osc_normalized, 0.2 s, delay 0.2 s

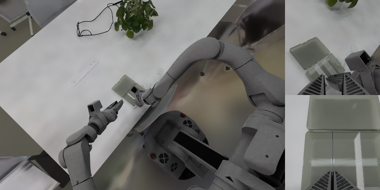R 520 7 50, 34 0 -94, 0 -100 0, 1. L 542 124 267, 16 -71 -69, -62 -61 48, 31. Camera 308 199 1093, 18 -23 -96, -78 -63 0

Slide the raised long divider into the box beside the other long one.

[0.000, 0.000, 0.000, 0.000, 0.000, 0.000, 1.00, 0.000, 0.000, 0.000, 0.000, 0.000, 0.000, 0.50]
